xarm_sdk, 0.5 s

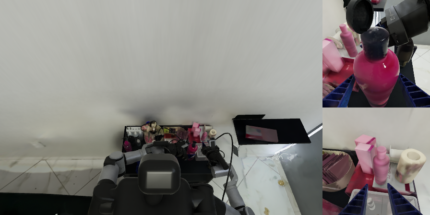R 435 -362 146, 88 17 -44, 18 -98 -1, 37. L 377 -259 151, 20 -91 -38, -98 -21 0, 80. Camera -113 -26 1412, 56 -1 -83, 0 -100 1
right.set_servo_cartesian([434.8, -362.4, 146.5, -178.6, -64.1, 9.1])
right.set_gripper_position(305)
left.set_servo_cartesian([377.2, -258.8, 151.5, -179.9, -67.9, -77.9])
left.set_gripper_position(658)

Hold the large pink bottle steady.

right.set_servo_cartesian([437.4, -338.6, 208.1, -181.0, -60.4, 26.0])
right.set_gripper_position(150)
left.set_servo_cartesian([375.8, -259.5, 152.1, -179.7, -68.0, -78.3])
left.set_gripper_position(450)
